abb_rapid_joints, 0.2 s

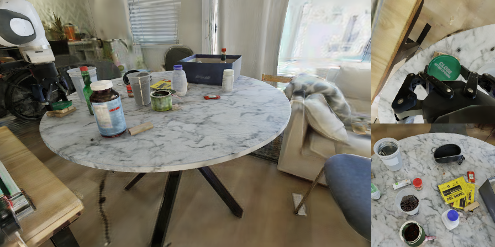R joints 4 2 22 -166 -8 167 89, 301 156 31, -1 -2 -100, 82 57 -1, 86. Camera 82 -643 284, 69 55 -47, 60 -80 -4
MoveAbsJ [3.6,1.6,22.2,-165.9,-8.3,167.0,88.6], vmax, fine, tool0;
g_MoveTo 85.7;

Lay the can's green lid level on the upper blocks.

MoveAbsJ [3.5,2.9,21.8,-165.6,-9.1,168.3,89.0], vmax, fine, tool0;
g_MoveTo 68.7;
